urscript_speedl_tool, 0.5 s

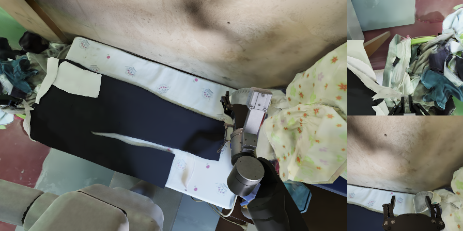R 195 657 169, 16 57 81, 98 2 -20, 70. L -704 1025 255, 12 96 24, -89 -1 45, 9. Camera 1052, 0 98 18, 100 0 0

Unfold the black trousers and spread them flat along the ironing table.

speedl(in_tool([0.000, 0.000, 0.000, 0.00, 0.00, 0.00]), a=5) # right
rq_move(0) # right
speedl(in_tool([-0.015, -0.073, 0.006, 0.00, -0.01, -0.02]), a=5) # left
rq_move(255) # left
